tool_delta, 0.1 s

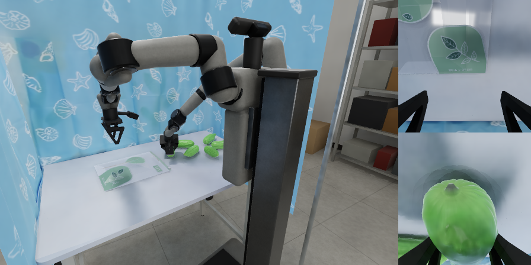R -169 505 1095, -5 91 41, -99 1 -14, 46. L -361 329 823, 1 100 0, 55 -1 -84, 79. Camera 530, 0 34 94, 100 0 0

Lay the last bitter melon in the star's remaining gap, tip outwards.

R500500500500500500455 L500500500500500500501
